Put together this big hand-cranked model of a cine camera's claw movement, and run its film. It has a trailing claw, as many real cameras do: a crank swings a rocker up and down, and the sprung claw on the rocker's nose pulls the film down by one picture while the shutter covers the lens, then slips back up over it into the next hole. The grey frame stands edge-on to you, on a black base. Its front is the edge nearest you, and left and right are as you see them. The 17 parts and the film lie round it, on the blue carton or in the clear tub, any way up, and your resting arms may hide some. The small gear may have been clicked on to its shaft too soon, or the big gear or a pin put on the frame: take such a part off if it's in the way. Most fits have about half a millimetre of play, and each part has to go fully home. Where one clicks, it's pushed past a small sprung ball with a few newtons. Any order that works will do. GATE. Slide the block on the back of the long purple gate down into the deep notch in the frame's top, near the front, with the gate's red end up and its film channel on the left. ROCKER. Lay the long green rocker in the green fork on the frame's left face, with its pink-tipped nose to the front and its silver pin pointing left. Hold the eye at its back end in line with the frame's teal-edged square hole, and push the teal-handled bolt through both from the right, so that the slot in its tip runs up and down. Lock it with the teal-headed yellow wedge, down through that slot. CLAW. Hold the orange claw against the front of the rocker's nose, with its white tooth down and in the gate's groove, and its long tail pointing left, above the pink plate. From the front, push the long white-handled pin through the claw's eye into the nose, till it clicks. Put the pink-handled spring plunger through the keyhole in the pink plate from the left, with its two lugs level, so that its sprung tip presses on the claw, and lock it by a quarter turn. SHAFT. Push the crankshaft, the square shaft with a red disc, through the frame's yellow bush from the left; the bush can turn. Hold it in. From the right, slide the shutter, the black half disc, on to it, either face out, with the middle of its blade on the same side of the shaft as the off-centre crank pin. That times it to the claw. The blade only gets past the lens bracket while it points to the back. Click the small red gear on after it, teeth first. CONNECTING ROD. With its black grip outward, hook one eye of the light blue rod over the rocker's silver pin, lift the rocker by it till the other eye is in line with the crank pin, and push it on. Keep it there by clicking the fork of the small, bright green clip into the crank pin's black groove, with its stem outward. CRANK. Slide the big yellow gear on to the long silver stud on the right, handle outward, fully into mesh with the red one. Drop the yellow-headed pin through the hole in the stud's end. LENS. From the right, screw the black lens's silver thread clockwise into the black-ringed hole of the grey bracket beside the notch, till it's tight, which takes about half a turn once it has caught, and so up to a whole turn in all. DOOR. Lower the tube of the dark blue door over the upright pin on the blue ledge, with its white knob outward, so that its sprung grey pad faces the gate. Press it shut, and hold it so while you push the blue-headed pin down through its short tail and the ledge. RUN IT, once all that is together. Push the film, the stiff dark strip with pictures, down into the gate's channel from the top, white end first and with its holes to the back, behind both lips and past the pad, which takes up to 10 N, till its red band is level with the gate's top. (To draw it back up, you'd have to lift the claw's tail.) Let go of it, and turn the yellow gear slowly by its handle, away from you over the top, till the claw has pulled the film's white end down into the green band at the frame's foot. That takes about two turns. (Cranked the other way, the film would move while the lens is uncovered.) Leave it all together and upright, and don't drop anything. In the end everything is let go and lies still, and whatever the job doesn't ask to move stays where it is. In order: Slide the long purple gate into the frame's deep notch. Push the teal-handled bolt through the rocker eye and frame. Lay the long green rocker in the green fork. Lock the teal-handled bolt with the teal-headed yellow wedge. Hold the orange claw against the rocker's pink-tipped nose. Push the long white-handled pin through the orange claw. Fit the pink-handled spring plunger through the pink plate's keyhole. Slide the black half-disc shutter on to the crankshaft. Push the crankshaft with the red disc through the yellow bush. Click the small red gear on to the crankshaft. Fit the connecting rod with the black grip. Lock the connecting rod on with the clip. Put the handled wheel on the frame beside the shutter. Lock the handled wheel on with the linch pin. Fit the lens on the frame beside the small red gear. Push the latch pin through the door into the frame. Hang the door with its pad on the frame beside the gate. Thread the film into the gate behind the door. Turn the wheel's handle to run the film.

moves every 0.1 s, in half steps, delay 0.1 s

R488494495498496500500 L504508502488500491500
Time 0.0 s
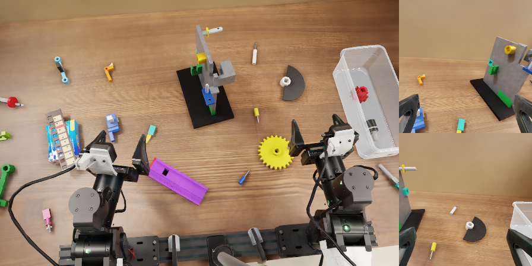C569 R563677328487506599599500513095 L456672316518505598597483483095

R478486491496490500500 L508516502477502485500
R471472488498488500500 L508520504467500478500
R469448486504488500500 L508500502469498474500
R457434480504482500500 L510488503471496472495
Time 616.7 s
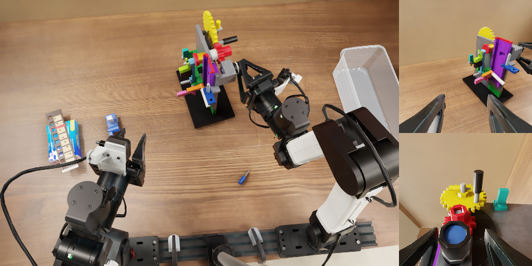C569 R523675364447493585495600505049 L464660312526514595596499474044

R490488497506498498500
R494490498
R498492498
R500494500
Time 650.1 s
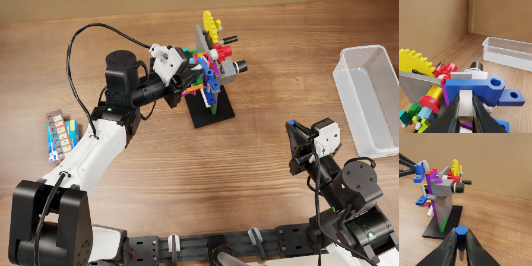C569 R545664319460516590592502540010 L498659350582522552553501415012

L492522500
L492524500494498500490
L492528500494498502490
L492532498492498502490
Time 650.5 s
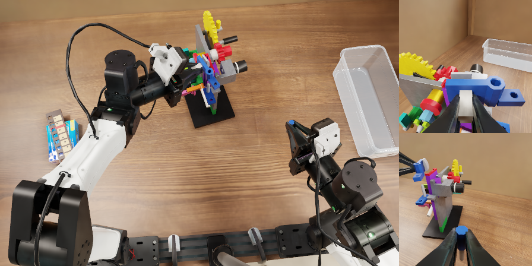C569 R545664319460516590592502540010 L498658350583521552553503415012

L490536497490496501490
L490536497490496501490
L490536497490496501490
L492538498490498501490
L492538498490498501490
L492534498490498501490
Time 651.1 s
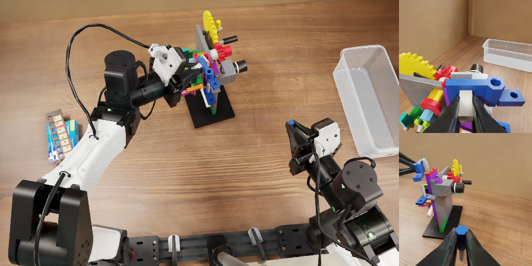C569 R545664319460516590592502540010 L497659350582521552553502415012

L494526500492498502490
L498518500
L500514502
L500510502
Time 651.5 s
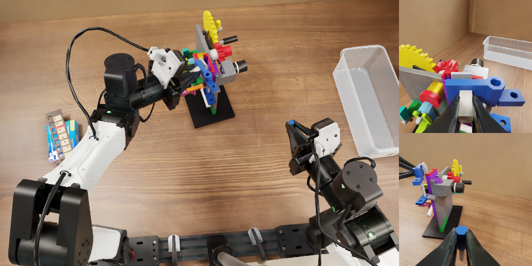C569 R545664319460516590592502540010 L497662350582523552554501416012

L500508500
hold
hold
hold
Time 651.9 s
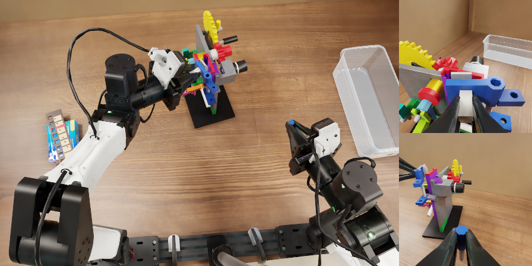C569 R545664319460516590592502540010 L497662350582523552554500416012

hold
L502502498500500500507
L506504496
L506504496
L504502500
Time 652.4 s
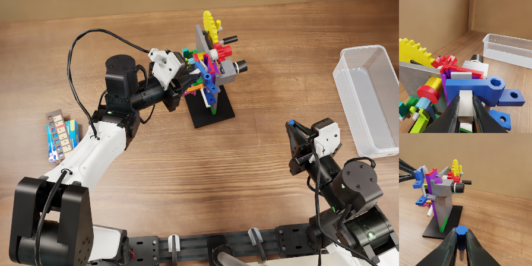C569 R545664319460516590592502540010 L497664350582524552554499416012

L504498502
L504500502
hold
L504500500
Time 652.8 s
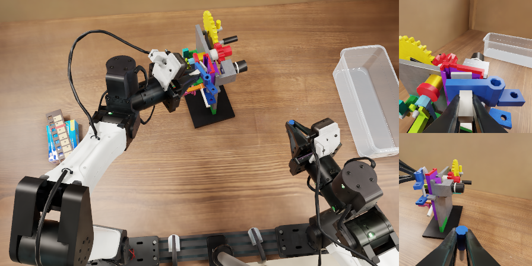C569 R545664319460516590592502540010 L497664350582525552554499416012

L504500500
hold
L504500500
L504502500
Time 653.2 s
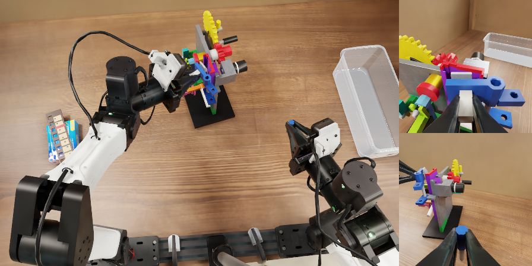C569 R545664319460516590592502540010 L497664350582524552554499416012

L504504500
L504504500
L502506500
L502506500
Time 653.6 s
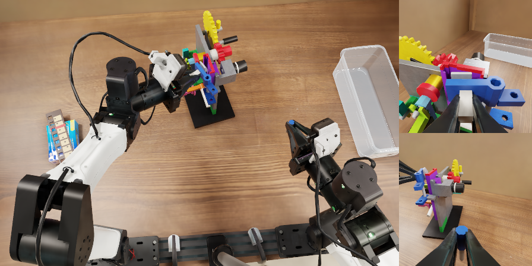C569 R545664319460516590592502540010 L497664350582523553554500416012

L502506500
L502506500
L502504500
L502504500
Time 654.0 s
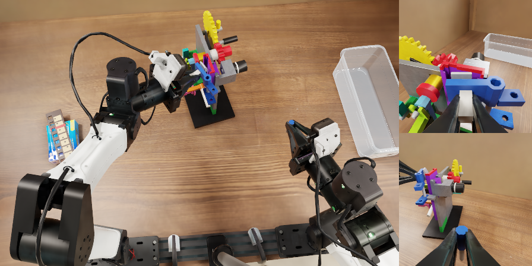C569 R545664319460516590592502540010 L497665350582523552554500416012

hold
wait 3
L500502500
L502504500
L502506500
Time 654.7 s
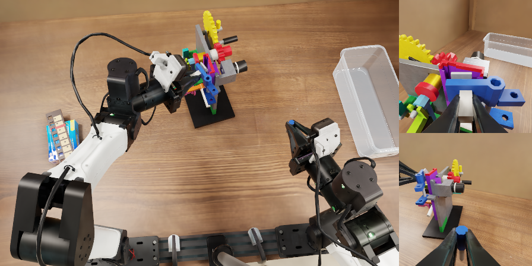C569 R545664319460516590592502540010 L497665350582523552554500416012

L500506500
L500506500
L500504500
L500506500
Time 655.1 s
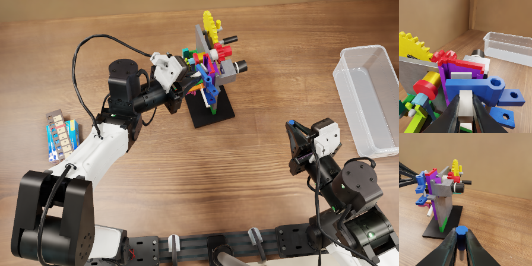C569 R545664319460516590592502540010 L497667350582524553554500416012

L500506500
L500508500
L500508500
L500510500
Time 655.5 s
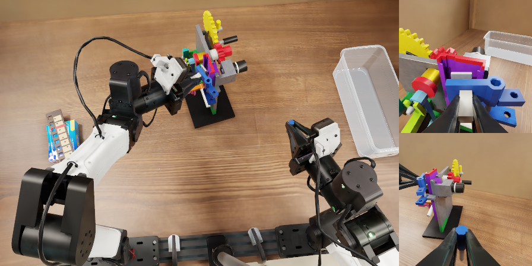C569 R545664319460516590592502540010 L497668350582524553554500416012

L500510500
L500510500
L500512500
L500516500
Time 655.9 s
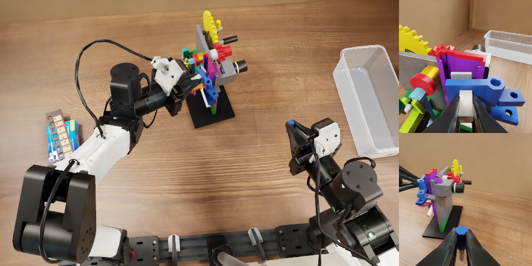C569 R545664319460516590592502540010 L497669350582523553554500416012

L500520500
L500524500
L500528500
L500500500500500500500
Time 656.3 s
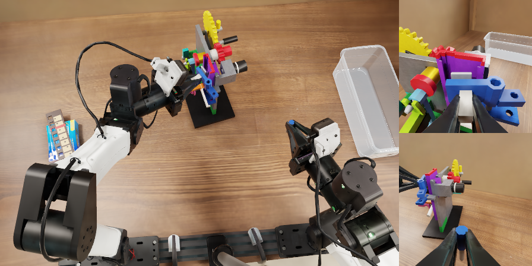C569 R545664319460516590592502540010 L497669350582521553554501416012

hold
hold
hold
L496500502500500500514
L494498504500498500509
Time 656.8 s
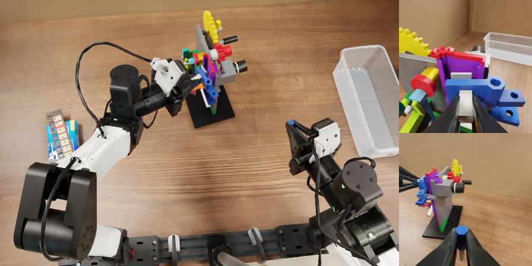C569 R545664319460516590592502540010 L497669350582521553554501416017

L494500504
L496498502
L496500502
L496502502
